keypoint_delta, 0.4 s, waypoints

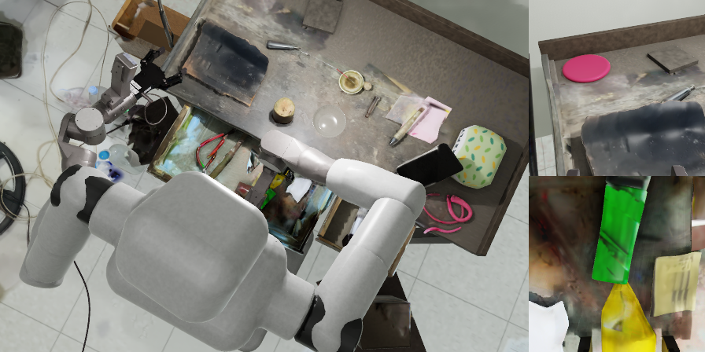R 50 1331 214, 6 100 -4, -83 7 55, 54. L -228 1096 457, 66 29 70, 72 2 -69, 70. Camera 1259, 0 99 15, 100 0 0

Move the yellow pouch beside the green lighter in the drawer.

R500504500504500498496500502
